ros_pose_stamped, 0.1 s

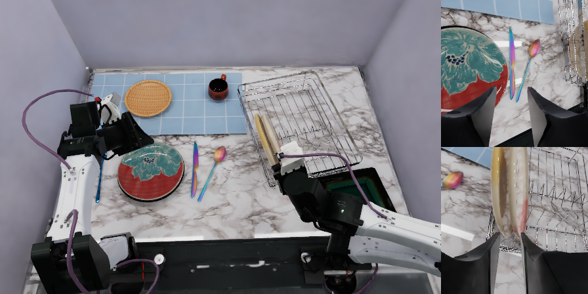R 213 -143 192, 92 20 -34, 30 -92 25, 24. L 295 253 203, 65 -43 -63, -1 -83 56, 40. Camera -166 43 953, 50 -1 -86, -1 -100 1
right_pose: {position: {x: 0.2131, y: -0.1433, z: 0.1924}, orientation: {x: 0.793, y: 0.199, z: 0.576, w: 0.016}}
right_gripper: {position: 0.0241}
left_pose: {position: {x: 0.2954, y: 0.2527, z: 0.2035}, orientation: {x: 0.896, y: 0.099, z: 0.332, w: 0.278}}
left_gripper: {position: 0.0396}

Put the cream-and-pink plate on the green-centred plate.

right_pose: {position: {x: 0.2404, y: -0.1405, z: 0.1863}, orientation: {x: 0.794, y: 0.197, z: 0.575, w: 0.021}}
right_gripper: {position: 0.0182}
left_pose: {position: {x: 0.2953, y: 0.2526, z: 0.2036}, orientation: {x: 0.896, y: 0.099, z: 0.331, w: 0.279}}
left_gripper: {position: 0.0405}
